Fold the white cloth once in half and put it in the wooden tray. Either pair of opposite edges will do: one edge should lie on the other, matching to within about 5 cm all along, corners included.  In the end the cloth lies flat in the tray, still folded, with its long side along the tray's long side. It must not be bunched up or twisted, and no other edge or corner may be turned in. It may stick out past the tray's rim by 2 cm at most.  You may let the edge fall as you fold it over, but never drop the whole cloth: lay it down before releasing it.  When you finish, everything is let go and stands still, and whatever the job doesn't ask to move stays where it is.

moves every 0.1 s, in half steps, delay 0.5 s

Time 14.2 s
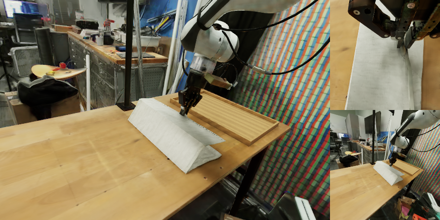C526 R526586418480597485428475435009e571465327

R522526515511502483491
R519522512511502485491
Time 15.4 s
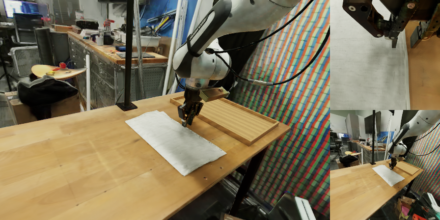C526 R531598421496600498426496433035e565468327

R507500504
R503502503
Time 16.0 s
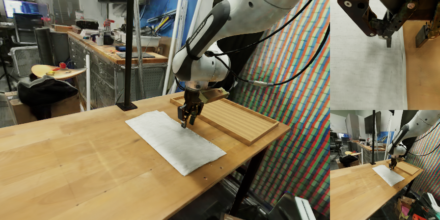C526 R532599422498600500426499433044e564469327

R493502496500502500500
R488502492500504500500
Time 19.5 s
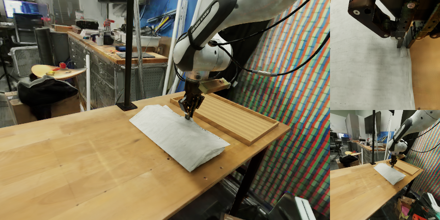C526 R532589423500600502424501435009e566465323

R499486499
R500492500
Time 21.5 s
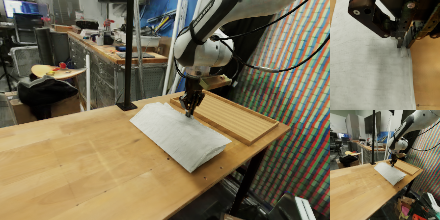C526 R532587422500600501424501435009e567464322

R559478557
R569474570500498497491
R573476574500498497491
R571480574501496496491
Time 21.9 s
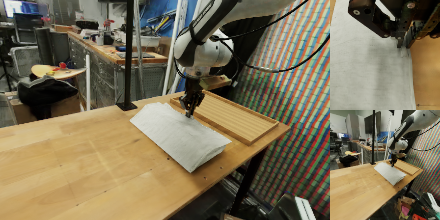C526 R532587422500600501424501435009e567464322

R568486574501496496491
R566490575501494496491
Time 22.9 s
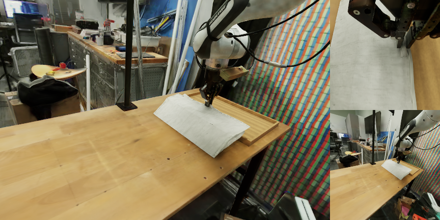C526 R557581444505600505423507436009e571468331

R565516580
R564518578501496499491
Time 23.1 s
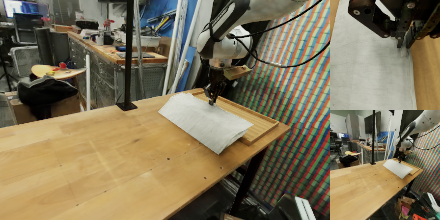C526 R563581448506600506423509437009e572471334

R562524580
R561528578501496499491
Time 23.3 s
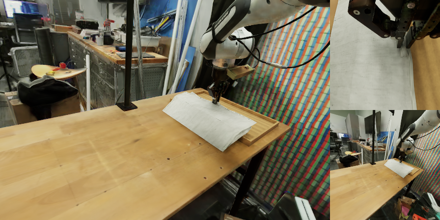C526 R568581453508599507423510437009e573473337

R557532577
R557538577
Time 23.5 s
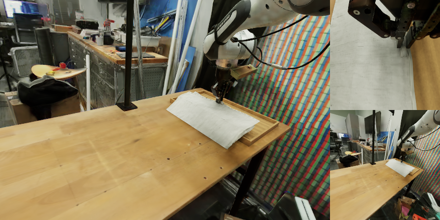C526 R574582458509599508424512437009e574476340

R552540573500496503491
R544540568500496506491
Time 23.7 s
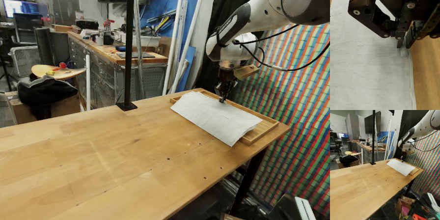C526 R579583463511599509424514437009e575480343

R532536557500496506491
R522530550499496507491
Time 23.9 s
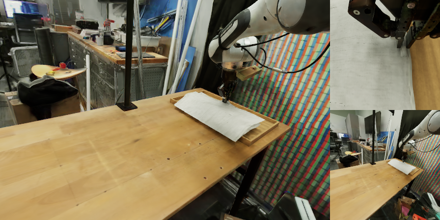C526 R586586468513599510424516437009e577485347

R513526542499496510491
R508522535499496510491
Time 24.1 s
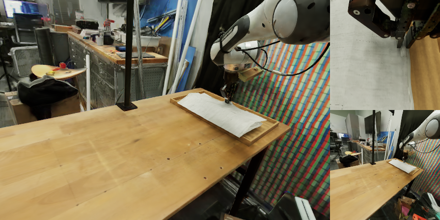C526 R590587471514598510424517437009e578488350

R507520531499496510491
R505516527499496510491
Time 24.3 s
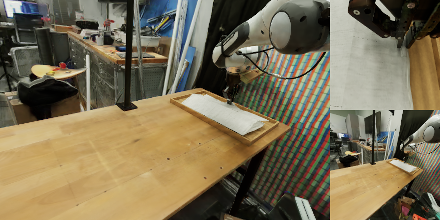C526 R594591476516598510425519437009e580494353

R499512521499496510491
R499512518499496510491
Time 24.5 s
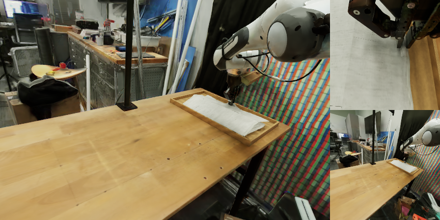C526 R596592478516598510425519437009e581497355

R499512518498496511491
R502514518498496511491
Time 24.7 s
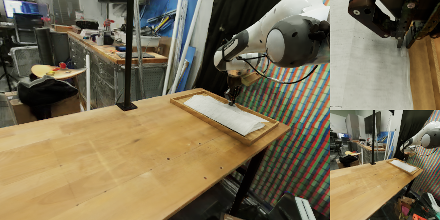C526 R597593479516598511425519437009e582499356

R501514517498496511491
R499512516499496510491
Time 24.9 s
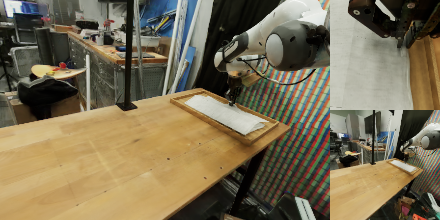C526 R598594480516598511425519437009e583500356

R495508512499496510491
R492506509499496510491
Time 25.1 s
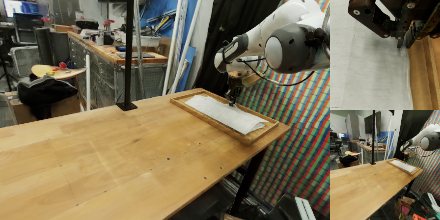C526 R598595481516598511425519437009e583502357

R492504506498496511491
R492504506498496511491
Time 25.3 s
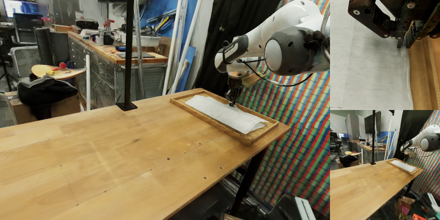C526 R599595482516598510425519437009e584503357

R495504506497498509491
R499504504
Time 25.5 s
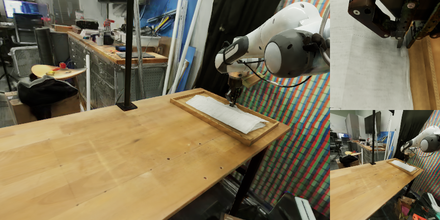C526 R600596482516598511425519437009e584504358

R497504503
R496502502
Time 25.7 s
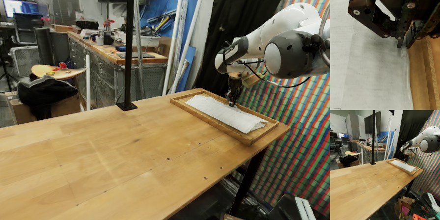C526 R599596482515598511425519436009e585505358

hold
hold
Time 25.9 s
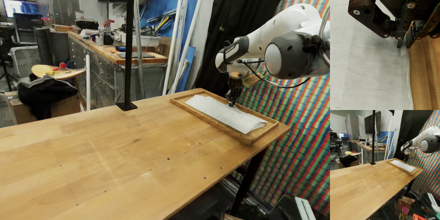C526 R599596483513599510425516436009e585505358

hold
hold
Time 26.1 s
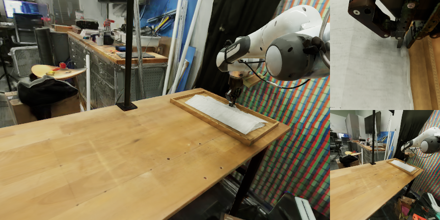C526 R599596483512599510425515436009e586506359

hold
R501500499500500500527
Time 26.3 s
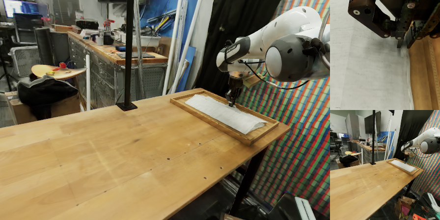C526 R599596483511599510425515435009e586507359

R501498499500500500527
R500496497500500500526
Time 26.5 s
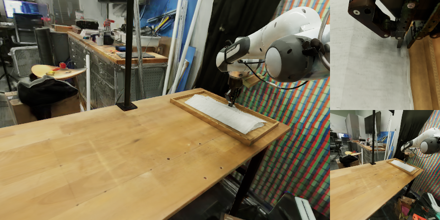C526 R598596483511599510425515435009e586507359

R500494497500500500517
R500474497500500500517
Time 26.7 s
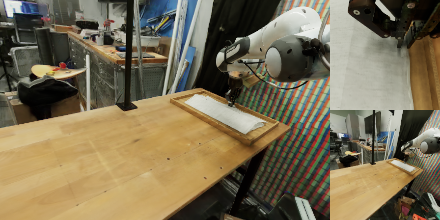C526 R598596483511599510425515435009e586507359

R498454496500500500509
R497408492500500500540
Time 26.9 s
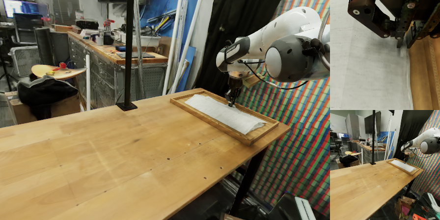C526 R598596483511599510425515435019e586507359

R495368487500500500540
R495338485499500499540
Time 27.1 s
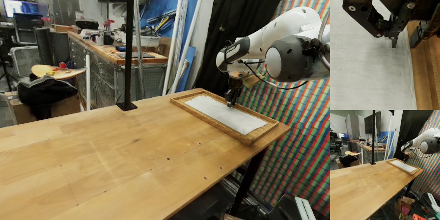C526 R598596483511599510425515435036e586507359

R496326480500500497532
R501374482498500496523
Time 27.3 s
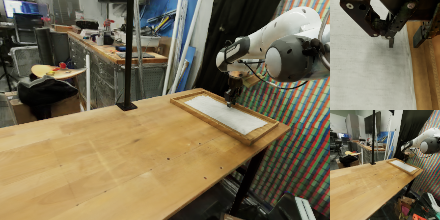C526 R598595484511599510425515435044e586506359

R506430484498500493515
R512478487497500492507
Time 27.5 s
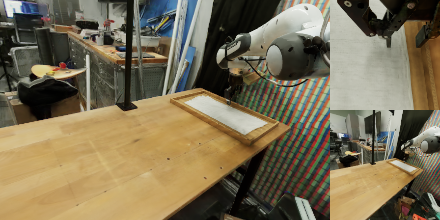C526 R597589484510599510425515435053e586504358

R514502491498500490500
R514506494498500490500
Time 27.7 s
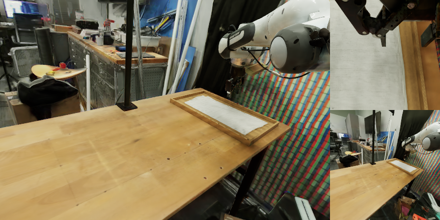C526 R596576484509599511425514436070e587499356

R514504494500500492500
R513502495501500493500
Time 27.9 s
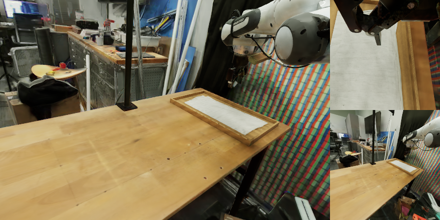C526 R595567483508599511424513436085e587496355

R508500497
R504498498
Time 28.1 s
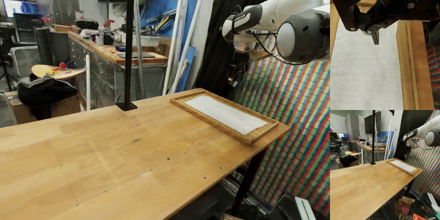C526 R595566482508599510424513436085e587495355

R500494500
R499494499
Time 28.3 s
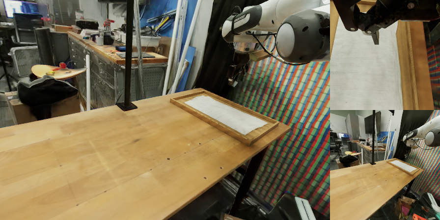C526 R596567482510599510425514435085e587495355

R499492499
R500494497
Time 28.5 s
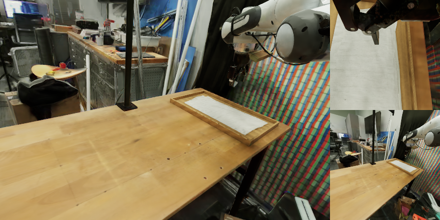C526 R597568482511599509426515435085e586495355

hold
hold
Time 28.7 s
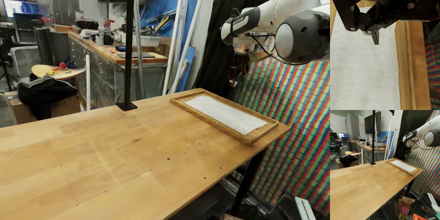C526 R597568482512599510426516435085e586495355

hold
R496504502
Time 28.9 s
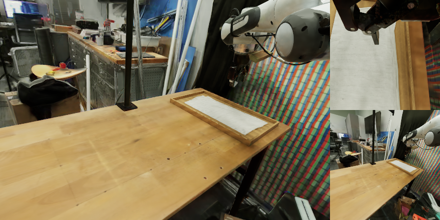C526 R597567482512599511426516435085e586494354

R497502503
hold
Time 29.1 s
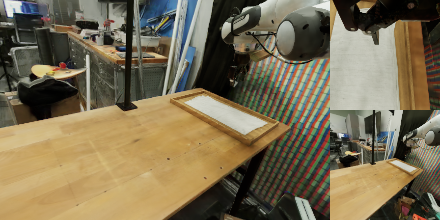C526 R597567482512599511425516435085e586494354

hold
hold
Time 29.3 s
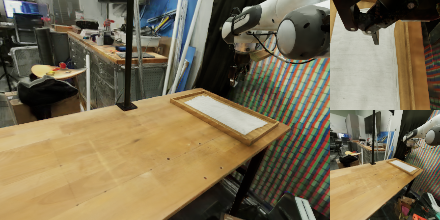C526 R597567481512599511425516436085e586493354

hold
hold
